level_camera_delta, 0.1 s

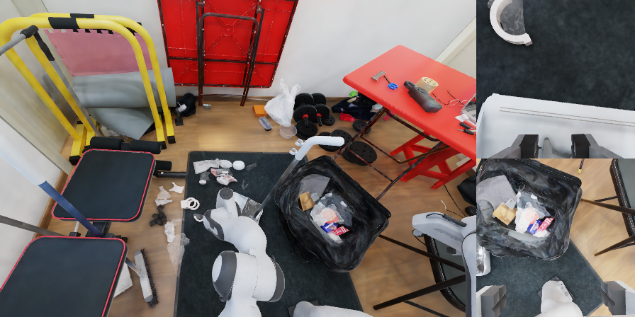R 658 514 130, 7 99 9, 87 -1 -50, 78. L 56 1130 411, 0 100 1, 30 -1 95, 25. Camera 1203, 11 80 59, 99 -13 0

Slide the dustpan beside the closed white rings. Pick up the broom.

R426534530523471493500 L466419458491499499540
